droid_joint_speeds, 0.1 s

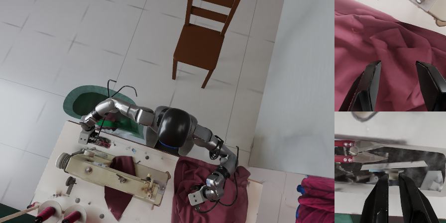R joints 6 -72 -4 34 40 29 47, 154 -441 3, 37 3 -93, 8 -100 0, 11. L joints -34 71 -3 -23 -12 71 -72, 269 193 113, 29 -43 -86, -82 -57 1, 40. Camera 146 16 1201, -22 -7 -97, -30 95 0

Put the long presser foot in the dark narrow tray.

[0.06, -0.01, -0.05, -0.09, 0.05, 0.03, -0.05, 0.71, 0.00, 0.00, 0.00, 0.00, 0.00, 0.00, 0.00, 0.51]
